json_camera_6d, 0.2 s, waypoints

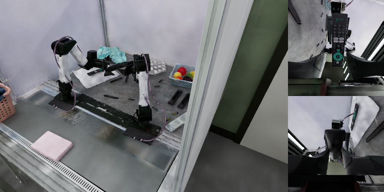R -183 -223 1454, -77 -40 50, -9 84 53, 44. L -230 -204 1434, 98 17 -6, 12 -85 -51, 85. Camera 902, 0 -77 -64
{"right": {"position": [-0.183, -0.223, 1.454], "rotation": [0.631, -0.361, 0.687, -0.094, 0.843, 0.529], "gripper": 0.044}, "left": {"position": [-0.230, -0.204, 1.434], "rotation": [0.133, -0.494, 0.859, 0.118, -0.853, -0.508], "gripper": 0.085}}

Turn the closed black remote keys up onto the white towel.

{"right": {"position": [-0.183, -0.223, 1.453], "rotation": [0.630, -0.369, 0.683, -0.091, 0.838, 0.537], "gripper": 0.000}, "left": {"position": [-0.226, -0.216, 1.433], "rotation": [0.117, -0.525, 0.843, 0.095, -0.839, -0.535], "gripper": 0.086}}
